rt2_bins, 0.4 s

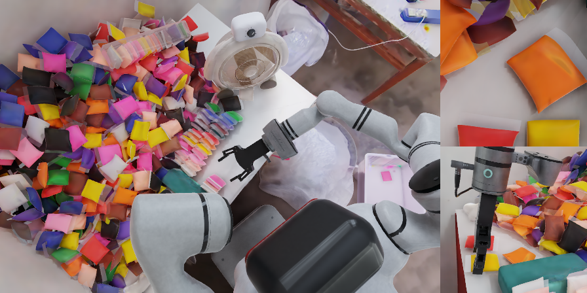R 273 -62 94, 14 86 -49, 99 -10 11, 63. L 188 133 22, -12 -1 -99, 6 -100 0, 60. Camera 180 42 849, 21 -16 -97, -61 -79 0

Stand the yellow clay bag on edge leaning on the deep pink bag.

0 126 121 135 152 128 114 1 128 128 125 128 128 128 13
